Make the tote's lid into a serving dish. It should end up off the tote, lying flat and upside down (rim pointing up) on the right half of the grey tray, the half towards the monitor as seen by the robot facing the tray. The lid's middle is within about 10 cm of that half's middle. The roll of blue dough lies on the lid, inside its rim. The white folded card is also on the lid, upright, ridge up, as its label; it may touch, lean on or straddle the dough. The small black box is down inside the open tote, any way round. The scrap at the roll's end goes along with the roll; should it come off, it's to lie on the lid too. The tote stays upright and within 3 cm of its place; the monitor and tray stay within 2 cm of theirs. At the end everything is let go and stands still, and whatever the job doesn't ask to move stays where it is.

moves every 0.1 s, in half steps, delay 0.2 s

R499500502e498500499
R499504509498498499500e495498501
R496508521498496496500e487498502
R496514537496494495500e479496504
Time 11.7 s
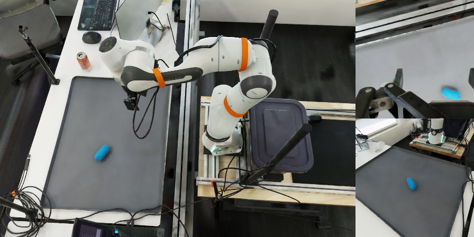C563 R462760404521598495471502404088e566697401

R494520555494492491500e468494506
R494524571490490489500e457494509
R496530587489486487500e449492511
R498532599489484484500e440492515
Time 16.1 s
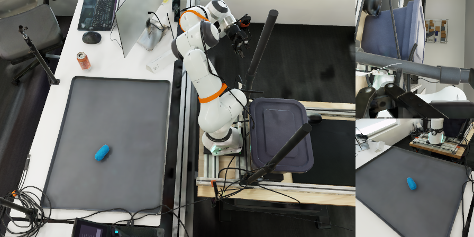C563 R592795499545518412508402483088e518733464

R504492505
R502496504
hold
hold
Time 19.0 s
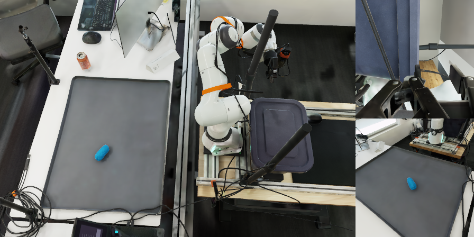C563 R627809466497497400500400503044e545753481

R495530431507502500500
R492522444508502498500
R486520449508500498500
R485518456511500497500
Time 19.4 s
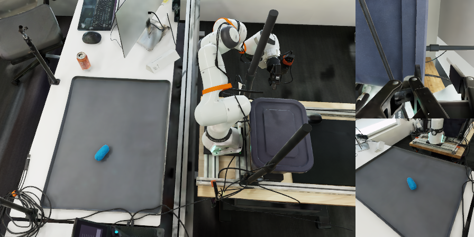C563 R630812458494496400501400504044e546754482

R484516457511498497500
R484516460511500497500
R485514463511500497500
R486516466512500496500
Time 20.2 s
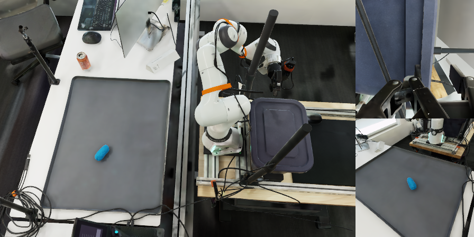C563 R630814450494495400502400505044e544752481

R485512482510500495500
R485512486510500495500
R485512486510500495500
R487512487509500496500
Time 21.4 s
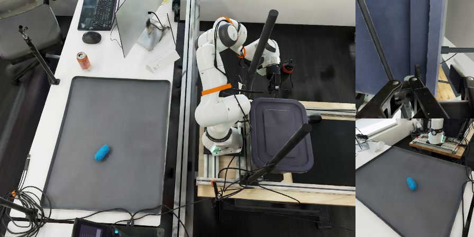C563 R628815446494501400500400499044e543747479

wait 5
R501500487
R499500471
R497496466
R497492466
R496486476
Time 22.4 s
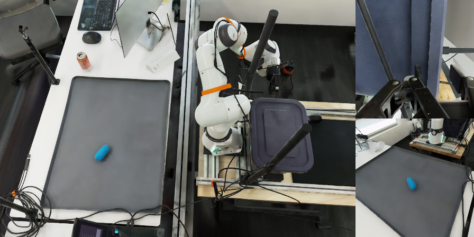C563 R628816445494500400500400500044e543747479

R497480486
R495472492
R496466495
R496458495
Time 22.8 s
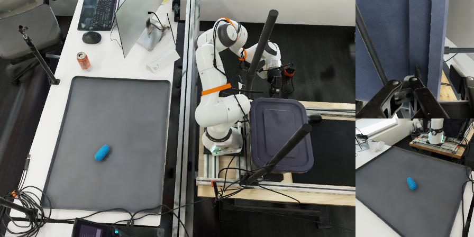C563 R628815441493500400499400500044e542747479

R496450495
R497438493
R495430492499498506500
R494426491498500508500
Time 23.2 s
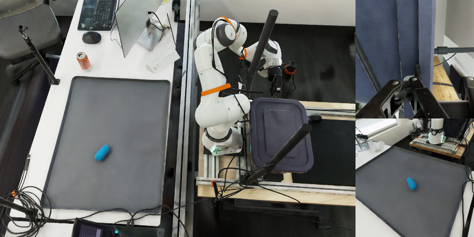C563 R629811441494501400497400500044e540745478

R494418491496500507500
R492428483496500507500
R490440478498500508500
R490460470498500508500
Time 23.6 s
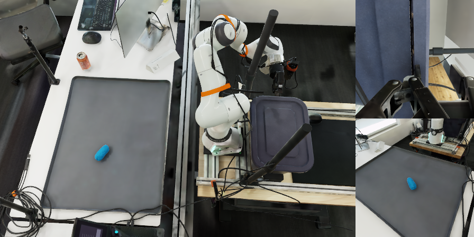C563 R629804441494501400497400499044e539741476

R489472468498500508500
R492478467496498507500
R494482471496498507500
R497484475497496505500
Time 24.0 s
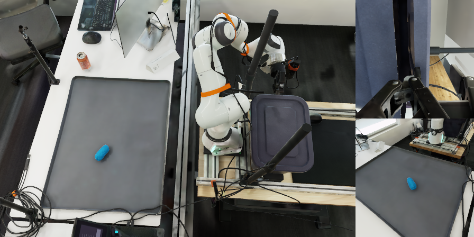C563 R628801439493502400498400499044e539738474

R498486476497496505500
R499486474497496505500
R500486477498496503500
R501486479500496504460
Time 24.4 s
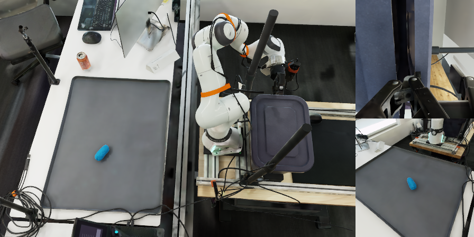C563 R627801436492501400498400500044e538737474

R501484487500496504460
R500484488500496504460
R501484491498496503469
R502484492498496503478
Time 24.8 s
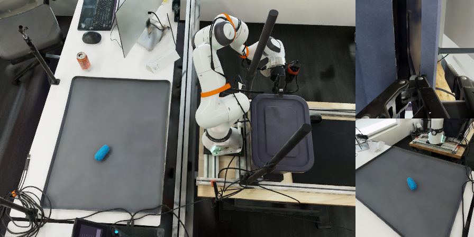C563 R627801434492500400499400500027e538737474

R501484494499496502480
R499488495499498502480
R499494497500498500480
hold
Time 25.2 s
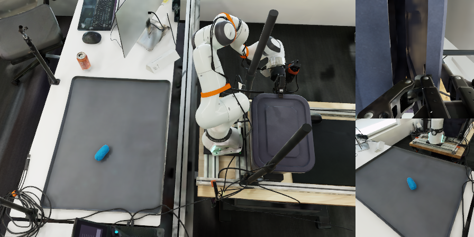C563 R628800434494500400500400500020e538735473

hold
hold
hold
hold
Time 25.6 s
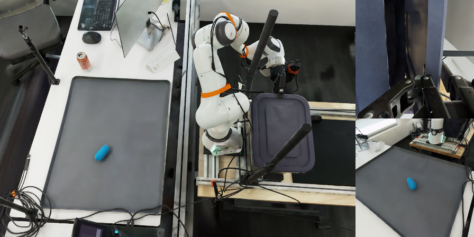C563 R627799433494500400501400500020e538733471

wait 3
R502500501493500500490
R502498501488500500490
R501494503480500502490
R501492503473500502490
R500490504467502504490
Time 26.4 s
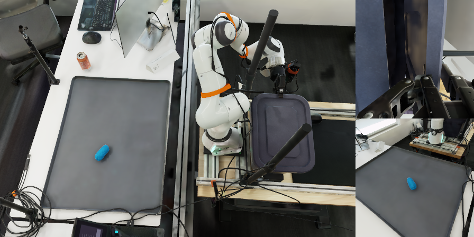C563 R627799433495499400500400501020e538734472

R499488506463504503490
R500486507461506502490
R500484512460506504490
R516472531467500504490
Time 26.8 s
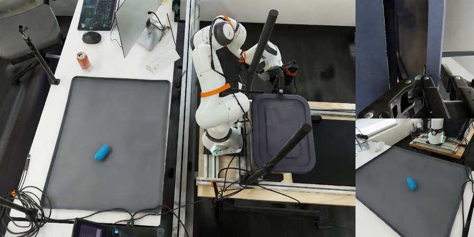C563 R627799432497487401500401513019e537740475

R531462549475492506490
R545454565486484508490
R552448576493478507490
R546452570498480508490
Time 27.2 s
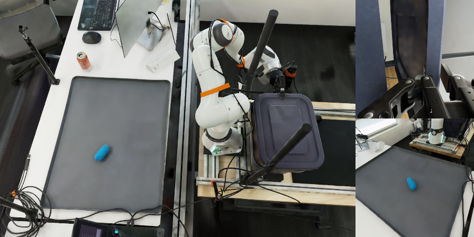C563 R631796435502474404499404526019e537746478

R547452569502478508490e499466486
R550452568505476510490e501456479
R547456561505478510490
R550454561507476511490
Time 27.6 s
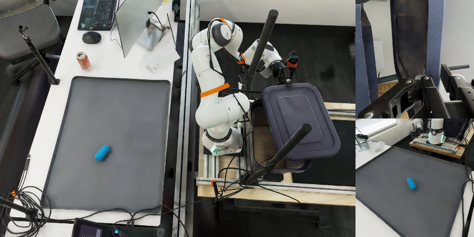C563 R639790445515472405496404528019e536745477

R550452563507474511490
R545454558505476510490
R545452560505476510490e509450473
R549452562505474510490e512448472
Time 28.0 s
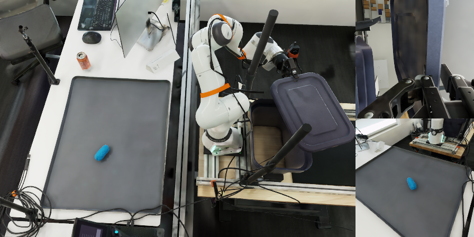C563 R647785454530475408494403524019e535740475

R547456557505478510490
R549454558505476510490
R551450562505476510490
R547452557504476509490
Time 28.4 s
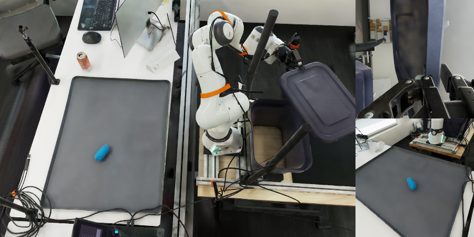C563 R654780463544478413493402521019e536734471

R542454554504478509490e515458472
R535458547502482508490e516460474
R531462542502486508490
R526468534503488507490
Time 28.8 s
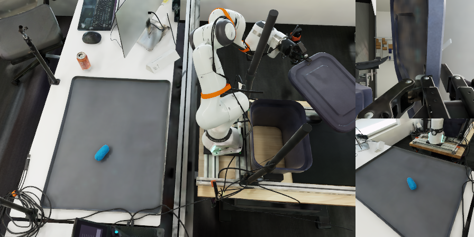C563 R662774471556481419493402517019e536730469

R519474526501492505490
R517476522501494505490
R515476518500496504490
R515474521500496504490
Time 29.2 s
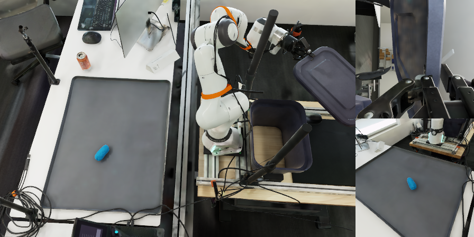C563 R665772475562484423493401515019e538726466

R515472521498496503490e517482487
R515472521498496503490e517480487
R516474519500496504490
R514480516
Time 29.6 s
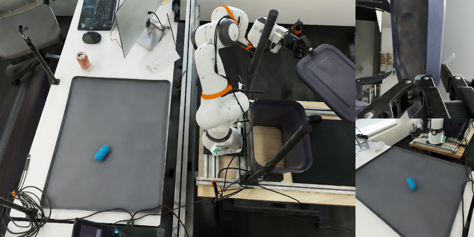C563 R667770477565485426493401514019e538725465

R511484513
R508486510
R506488509
R506488509
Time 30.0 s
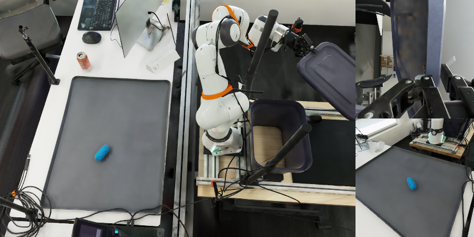C563 R668769478567486427493401513019e539723464

R506488509
R506488506
R502490504
R498492499
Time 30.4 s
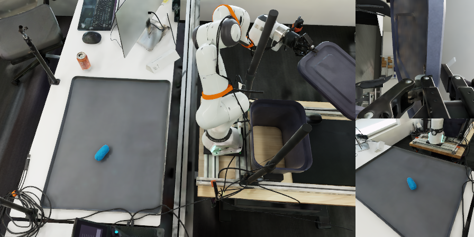C563 R669768479567486427494401513019e540723464

R496496500
R494498499
R496500500
hold
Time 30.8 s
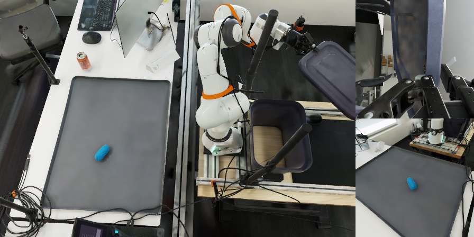C563 R670767480566487426495401514019e541722464

hold
R482504522505496499490e491496495
R432514580522488502490e475488483
R349526663546476505490e454474465
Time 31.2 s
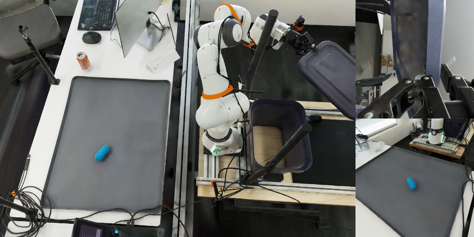C563 R669767480566486426495401514019e540722463

R357524642545480504490e455476466
R271528688564472513490e442464446
R329522623549482511490e461470457
R234524656566476526490e454460437
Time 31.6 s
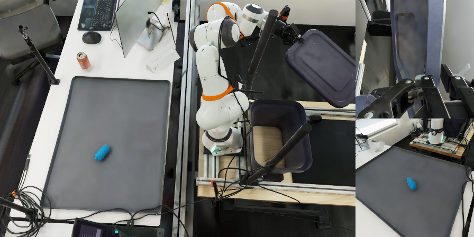C563 R652769500574498433496400498019e536720460

R303518605550484521490e470470453
R184510626565478540490e463460430
R262506582548486532490e474470447
R145490579556478550490e470462426
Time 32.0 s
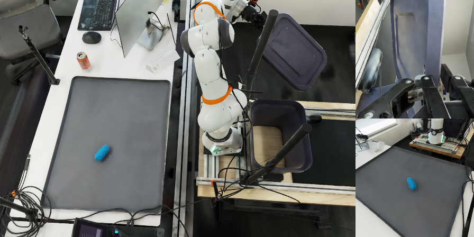C563 R617771522581522446508404473019e529715453

R239492545540486538490e479472445
R139468519544478555490e479464426
R241478502531486542490e488474446
R169454462531480556490e491470434
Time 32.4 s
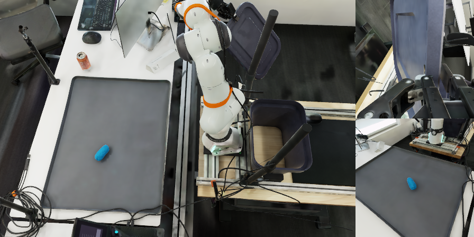C563 R571768534579550464531417454019e525711443

R270468463521488543490e496480453
R228448428518484551490e497478447
R236440407512482549490e501480449
R302458426508488540490e499486464
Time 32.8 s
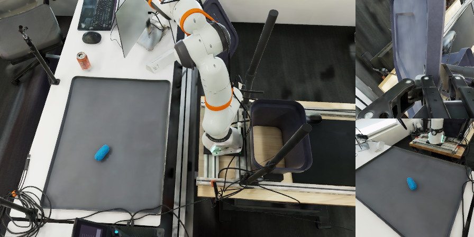C563 R528760530568571481555434449019e523706434

R353468438506492529490e498492473
R423494469503500518490e497498489
R458512488500504512490
R473522498500506507490
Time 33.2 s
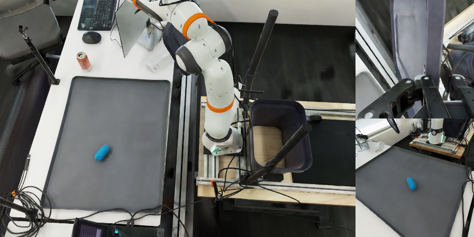C563 R500750518556582490570447453019e524703428

R475524499500506507490
R474524501500504507490
R474524501500504507490
R477522503
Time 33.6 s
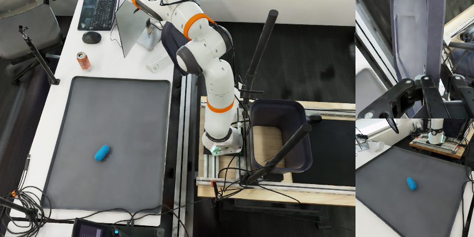C563 R499749517554583490571448453019e525703427

R484518507
R490512508
R496506507
hold
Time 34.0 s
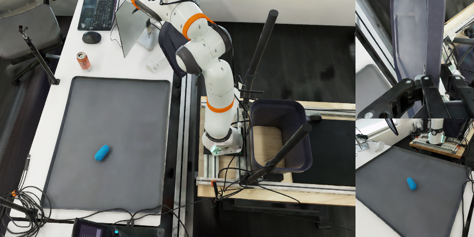C563 R496752517552585489572450452019e524703428

hold
R499496497
R499496497
R499498497
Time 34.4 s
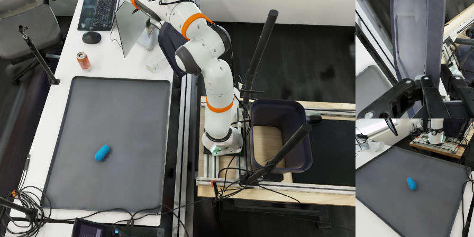C563 R496752518552585490572450451019e523704428

hold
hold
hold
hold
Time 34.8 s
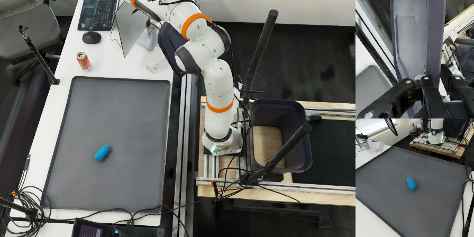C563 R496752518552585490572450451019e523704428

hold
R491502485503502499490
R479506473507504500490
R462512451513506501490
R451518435518506501490
R458516439518504501490
R458516435519504500490
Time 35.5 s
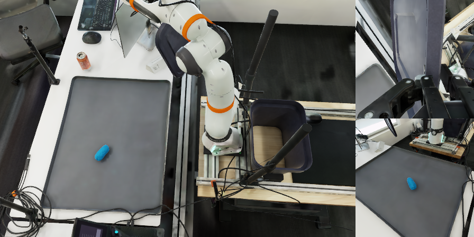C563 R492753514551585492571452448019e524703426

R462518435522506499490
R459520433524506498490
R471516447522504499490
R469514446523504497490
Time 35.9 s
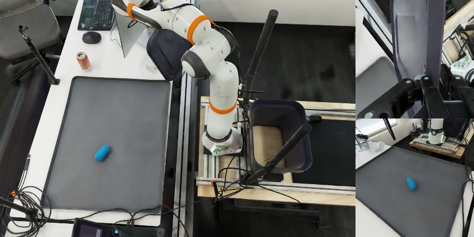C563 R483755504549587497569458441019e528700421

R468516445524506498490
R460518438527506498490
R469514451523504497490
R467512450524504498490
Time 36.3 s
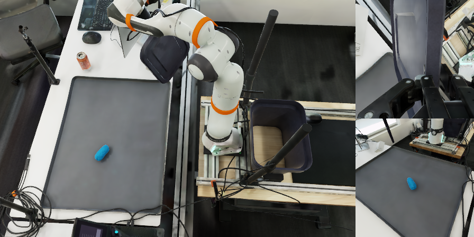C563 R475758495549587503567465435019e532698417

R465514450526506499490
R457514443529506499490
R468510457523504497490
R465512453524504498490
